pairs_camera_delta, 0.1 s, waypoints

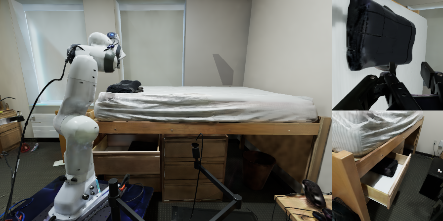R -417 -397 1392, -17 33 93, 0 -94 34, 41. Camera 1357, 0 -97 -22

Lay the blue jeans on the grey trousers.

position x=-9 y=+40 z=+24 rotation rx=-1.9 ry=+4.0 rz=+6.7 grip=-14
